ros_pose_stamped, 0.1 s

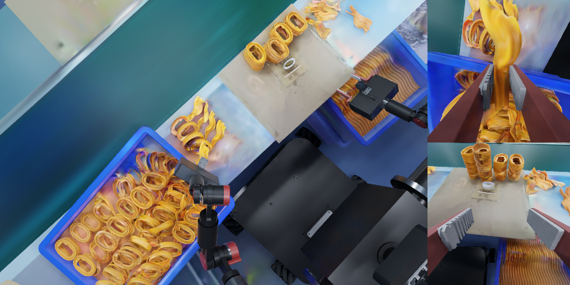R 308 -403 137, 77 0 -64, 1 -100 0, 70. L 502 182 183, 19 -14 -97, -96 -22 -15, 18. Camera 486 121 1530, 2 -3 -100, -73 -68 0
right_pose: {position: {x: 0.3084, y: -0.4035, z: 0.1370}, orientation: {x: -0.906, y: -0.003, z: -0.423, w: 0.001}}
right_gripper: {position: 0.0700}
left_pose: {position: {x: 0.5015, y: 0.1819, z: 0.1828}, orientation: {x: -0.771, y: 0.626, z: -0.119, w: 0.004}}
left_gripper: {position: 0.0183}

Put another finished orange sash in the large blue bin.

right_pose: {position: {x: 0.3097, y: -0.4043, z: 0.1390}, orientation: {x: -0.906, y: -0.002, z: -0.422, w: 0.002}}
left_pose: {position: {x: 0.5185, y: 0.2429, z: 0.1849}, orientation: {x: -0.771, y: 0.625, z: -0.121, w: 0.004}}
left_gripper: {position: 0.0000}
